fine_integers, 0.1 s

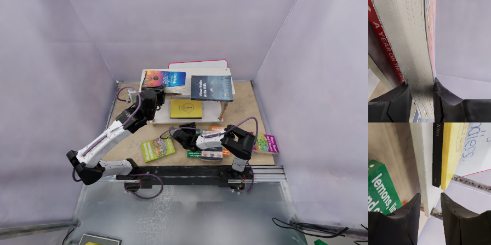R 285 -54 95, 90 0 -44, 44 0 90, 27. L 324 103 399, 97 -4 -24, 24 -8 97, 27. Camera -176 -3 952, 49 1 -87, 0 -100 -1
28545,-5370,9523,15373,15370,9533,2662,32424,10267,39887,14716,13107,11033,2674

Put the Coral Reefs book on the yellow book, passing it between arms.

28490,-5424,9429,15359,15416,9487,2715,32616,10738,41348,14106,13271,11099,0
